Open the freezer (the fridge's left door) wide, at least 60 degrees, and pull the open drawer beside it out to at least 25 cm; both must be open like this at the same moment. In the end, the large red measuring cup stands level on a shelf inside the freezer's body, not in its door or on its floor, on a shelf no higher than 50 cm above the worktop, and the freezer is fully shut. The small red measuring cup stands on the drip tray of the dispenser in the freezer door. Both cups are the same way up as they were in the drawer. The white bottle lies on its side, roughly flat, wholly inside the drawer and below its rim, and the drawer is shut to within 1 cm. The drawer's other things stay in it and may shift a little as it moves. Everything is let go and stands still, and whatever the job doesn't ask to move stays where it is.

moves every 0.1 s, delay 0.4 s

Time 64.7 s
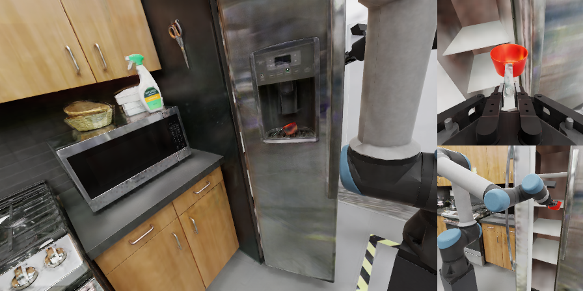C523 R607532477441540570579508561014

hold
R501501502
hold
hold
hold
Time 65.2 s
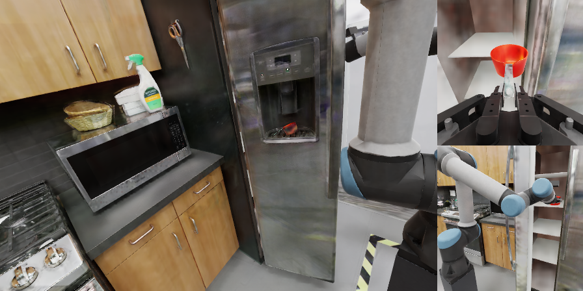C523 R603530483436534569574500568014

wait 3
R496497504502499500490
R491494508503498500490
R480487517506496501490
R472483524507495501490
R462478532510492502490
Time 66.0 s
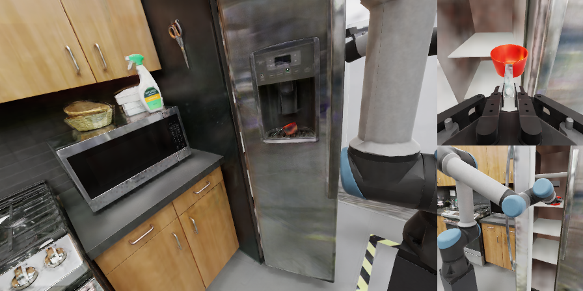C523 R603530484436534569573500568014

R457476536511491502490
R453476537512491502490
R452477537512491502490
R450482536510491501490
R448486535508491500490
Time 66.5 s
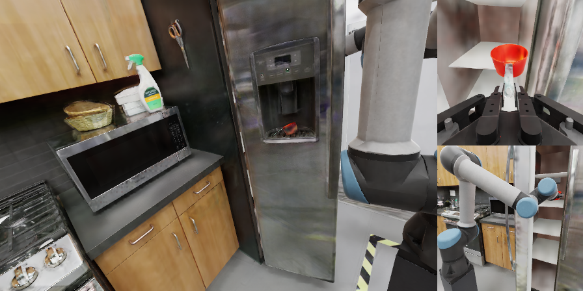C523 R590522496429524566566492574014

R447496533503492499490
R447503532499493498490
R452516530494495496490
R456524527492497495490
R465532523490498495490
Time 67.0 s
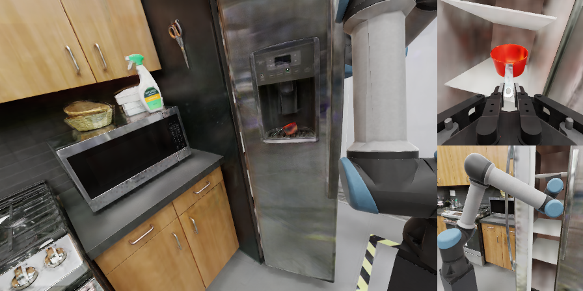C523 R567514512420514558556481581014

R470534520489499495490
R477535515488500495490
R480533513489501495490
R484531510490502495490
R486529509491502495490
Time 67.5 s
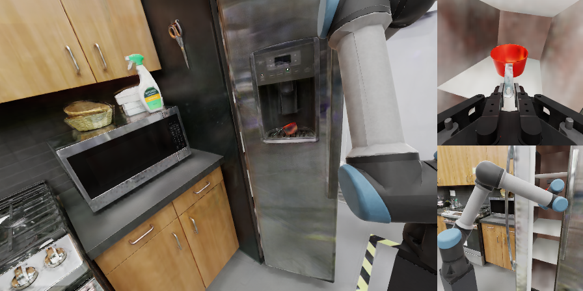C523 R548524525418526551550488586014

R490525506493501496490
R492523505494501497490
R495518503497501499490
R497514502
R499509501
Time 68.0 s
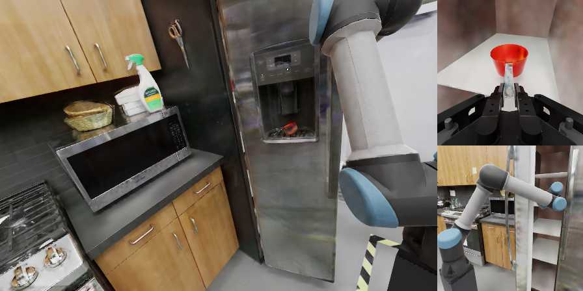C523 R540538529422540548551498586014

R500507500
R500505499499500499519
R500504499499500499519
R500503499499500500519
R500501499500500500509
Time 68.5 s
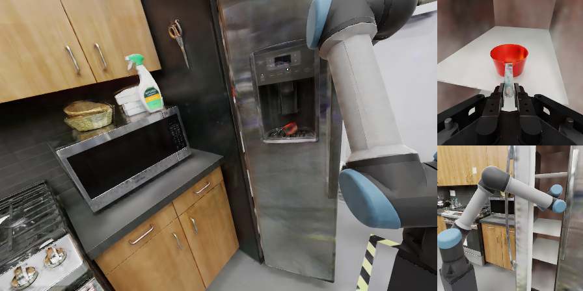C523 R539543530422541547552499586014

R500501500
hold
hold
hold
R501496499501500501500
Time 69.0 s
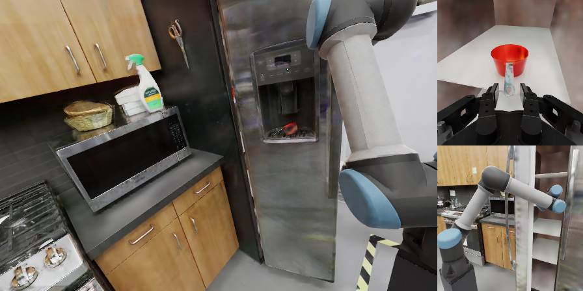C523 R539544530422542547552500586033

R503492498
R507481496504499502500
R510473494506498503500
R515464491510498504500
R517460489511499505500
R524456485513500505500
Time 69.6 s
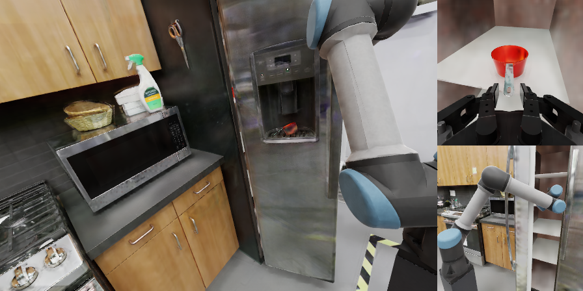C523 R540542530422541547551499586033

R528456482513500506500
R537459476513501506500
R542463473512502506500
R550475469508504505500
R553485467504506504500
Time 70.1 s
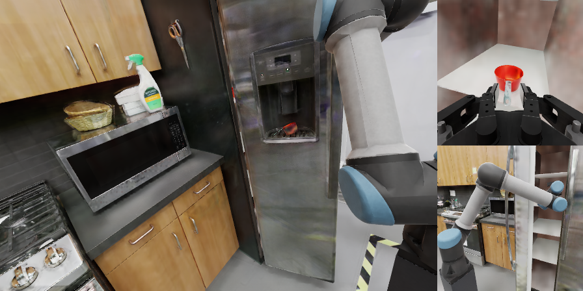C523 R548524524418526552550488585033

R555499465499508502500
R555506464495509500500
R553515462491509499500
R552518461490509499500
R549522460489510498500
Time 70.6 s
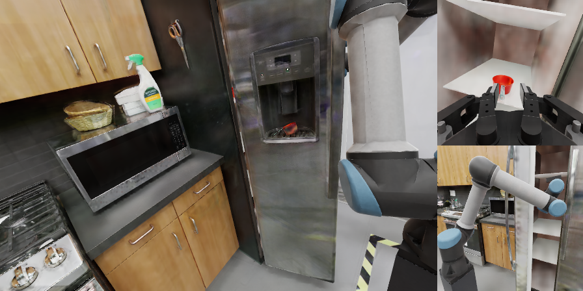C523 R568515512420514559556483581033

R549523459488510497500
R547521456486513498500
R548517454484516499500
R545511450482523501500
R544507446481528501500
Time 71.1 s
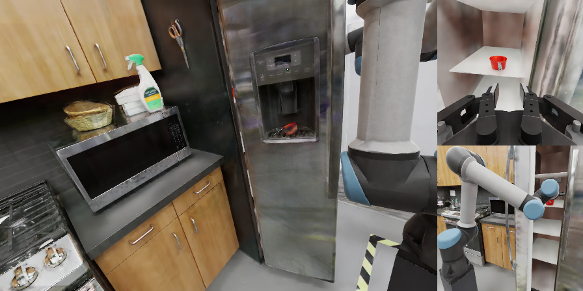C523 R593525492431527567569495572033

R538503440481534501467
R534501437482537499467
R525500432484540498469
R520501430486541497485
R512502428489541497500
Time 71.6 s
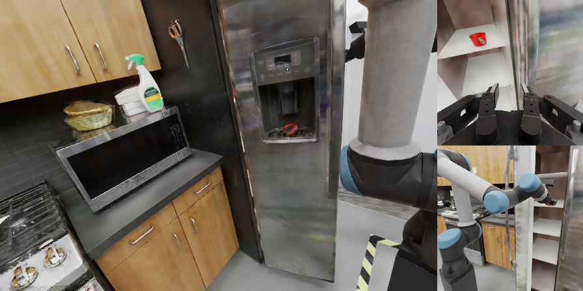C523 R613531468458547578590513541030

R508502428490540496500
R501503428493538496500
R497503428495536496499
R488504432498530496499
R482503436498526495499
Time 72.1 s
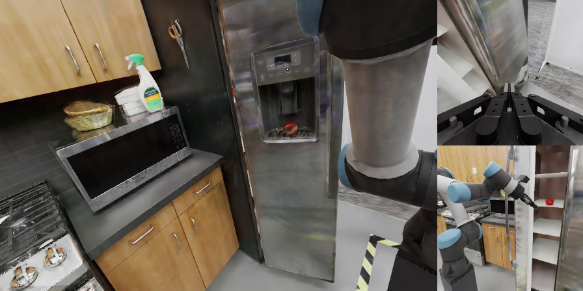C523 R621532439506564576597513481001

R470503448500516495499
R463503457501509495499
R452503474502498495499
R447503483503492495499
R444502497504487495499
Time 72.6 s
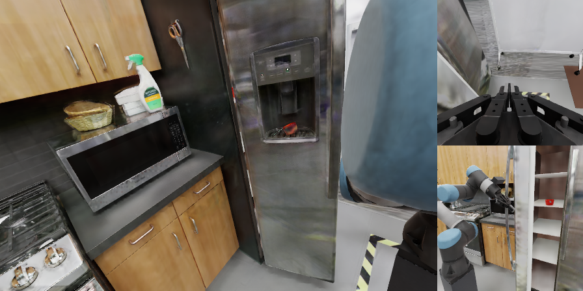C523 R615533406548567557575503433001

R446502504504486496499
R455501510503488496499
R464501510503490497499
R479500508502494498499
R486500506502496499499
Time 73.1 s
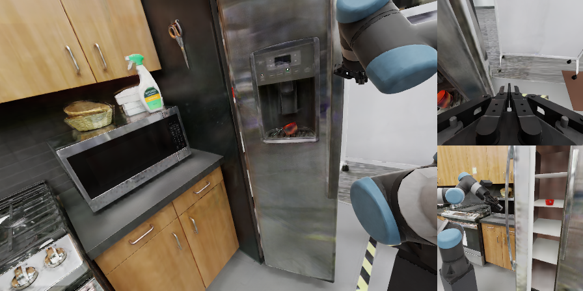C523 R591534400546560566582500443001

R495500503
R498499502
hold
hold
hold
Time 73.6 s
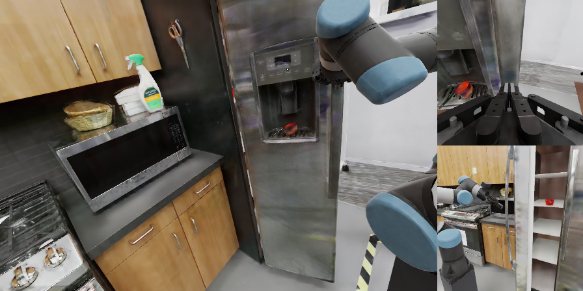C523 R581535403540556572588499452001

hold
R502499502
R504499503
R504500505
R503500505
R504500506499499500499
R505500507
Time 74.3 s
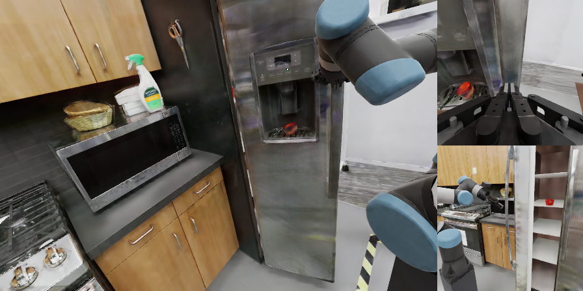C523 R582535404540556572588499452001

R506500509500497500499
R506499510501497500499
R509500512500495500499
R510500514500495500499
R512500518500494500499
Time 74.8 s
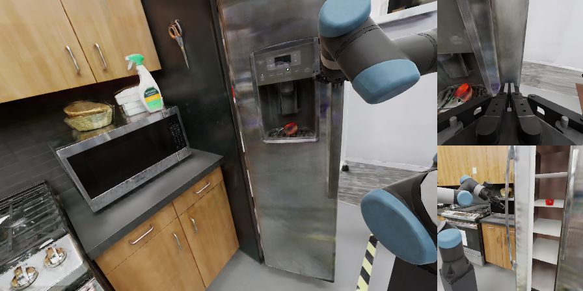C523 R584535407539556573588499453001

R513500520500493500499
R514500523499492500499
R515500525500491500499
R515500529500490500499
R516500532500489500499
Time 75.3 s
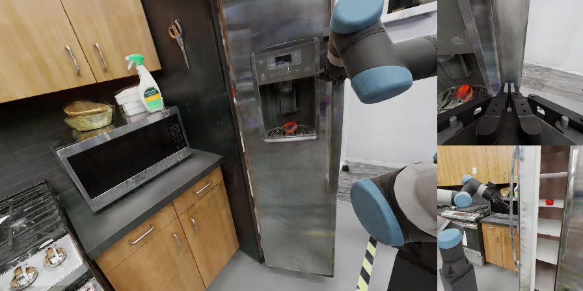C523 R588534414533556576592499461001

R515500534500489500499
R514500534500489500499
R512499535500489500499
R511499535500489500499
R510499536500489500499
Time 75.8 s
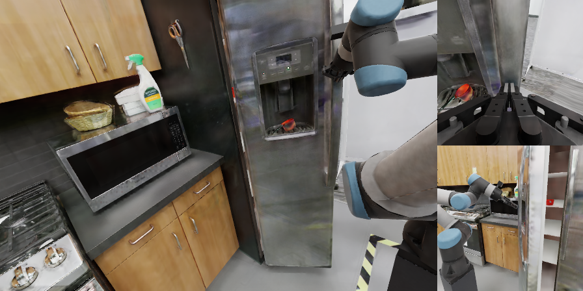C523 R595535427520557580597499477001

R510499536500489500499
R508499536500490500499
R507499536500490500499
R505499536500489500499
R505499537500489500499
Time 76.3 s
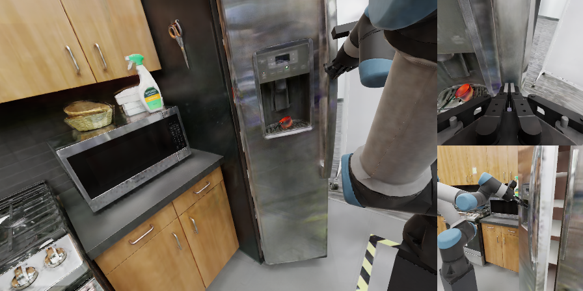C523 R600535443505557582600499494001

R503498537500489500499
R502498537500489500499
R500499537500489500499
R499500537500489500499
R497500536500489500499
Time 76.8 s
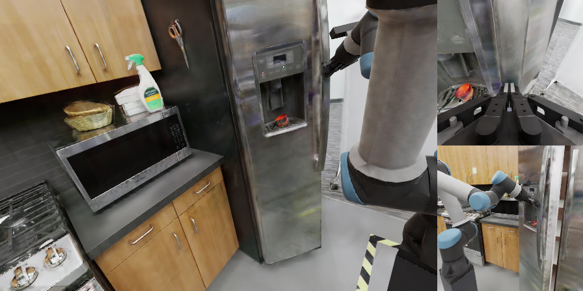C523 R603535459491557582599500511001

R496499536500489500499
R494499536500489500499
R493500536499489500499
R491500536499489500499
R490500536500489500499
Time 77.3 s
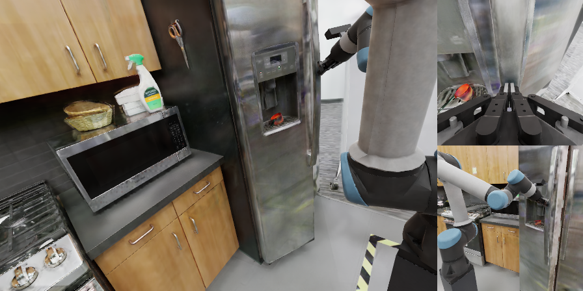C523 R602535476477557579596499528001

R489500533500490500499
R489500530500490501499
R490500524500492501499
R492500519500493500499
R494500512500496500499
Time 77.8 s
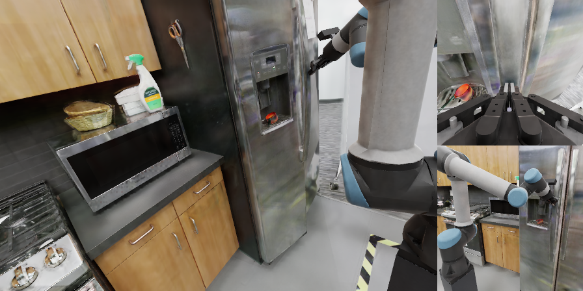C523 R599535492464557574590499544001

R496500508
R497500504
R498500502
hold
hold
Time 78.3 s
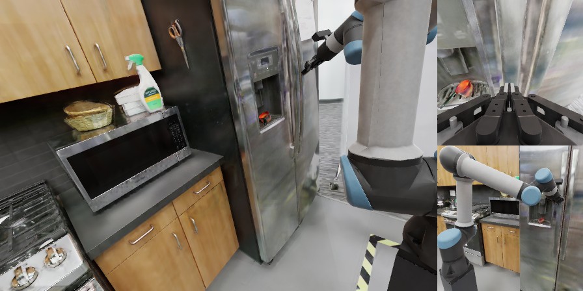C523 R596535500457557570585500552001

hold
R502499498
R505498494
R512497486500499500540
R516496479500499500540
R521494473500500500540
R522492470500500500540
R521492472500500500540
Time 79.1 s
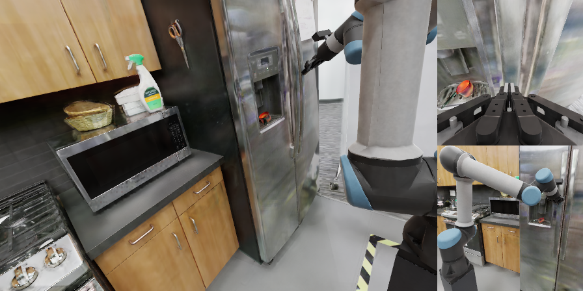C523 R597534498457557570585500552002

R518493475500500500540
R512496482500501500530
R509497487500500500516
R504499494
R502499497
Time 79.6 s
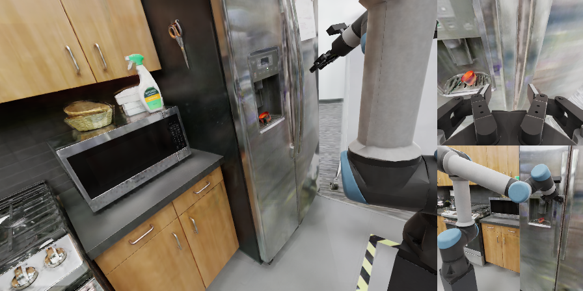C523 R606532486457557569585500553068

hold
hold
hold
hold
hold
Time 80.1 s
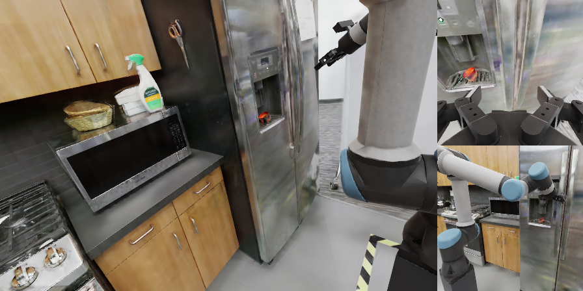C523 R608531483457557569585500553084

hold
hold
hold
hold
hold
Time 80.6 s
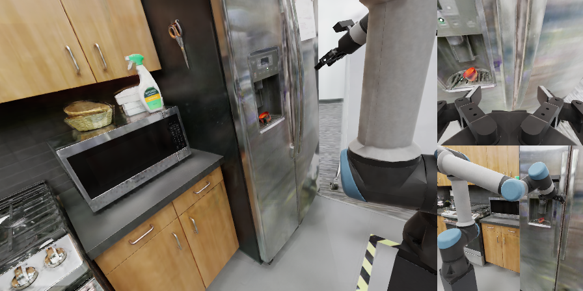C523 R608531483457557569585500553084

hold
hold
hold
hold
hold
